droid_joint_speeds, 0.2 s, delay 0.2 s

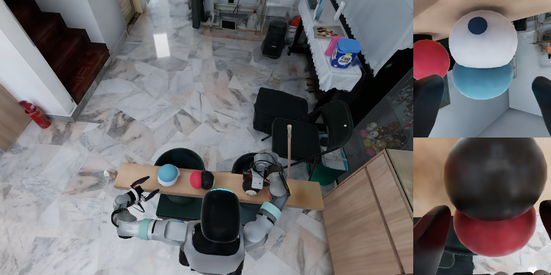R joints -94 -53 86 50 -4 -83 72, 305 -182 891, -1 0 -100, 2 100 0, 75. L joints -8 86 -55 35 89 46 66, 239 308 874, 70 -62 -35, 69 72 10, 75. Camera -145 27 1869, 57 3 -82, 7 -100 1

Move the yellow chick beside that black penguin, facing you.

[-0.22, -0.50, 0.30, -0.56, 0.36, 0.50, 0.18, 0.00, 0.00, 0.00, 0.00, 0.00, 0.00, 0.00, 0.00, 0.00]
